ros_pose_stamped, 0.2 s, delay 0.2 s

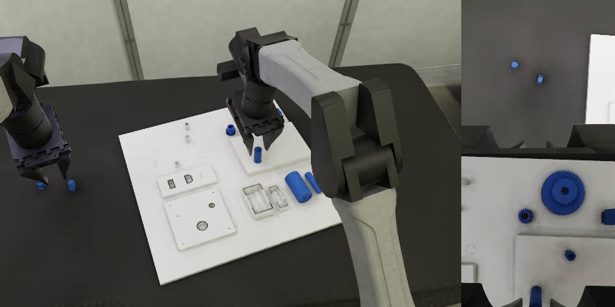R 457 -153 57, 25 5 -97, 21 -98 0, 34. L 376 220 142, 34 9 -94, 26 -96 0, 26. Camera -121 -5 711, 66 -10 -75, -16 -99 -1
right_pose: {position: {x: 0.4571, y: -0.1529, z: 0.0569}, orientation: {x: -0.986, y: -0.107, z: -0.127, w: 0.013}}
right_gripper: {position: 0.0342}
left_pose: {position: {x: 0.3758, y: 0.2202, z: 0.1423}, orientation: {x: -0.975, y: -0.131, z: -0.177, w: 0.023}}
left_gripper: {position: 0.0265}

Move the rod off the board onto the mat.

right_pose: {position: {x: 0.4557, y: -0.1525, z: 0.0499}, orientation: {x: -0.988, y: -0.102, z: -0.120, w: 0.011}}
right_gripper: {position: 0.0350}
left_pose: {position: {x: 0.3758, y: 0.2202, z: 0.1423}, orientation: {x: -0.975, y: -0.130, z: -0.177, w: 0.022}}
left_gripper: {position: 0.0262}
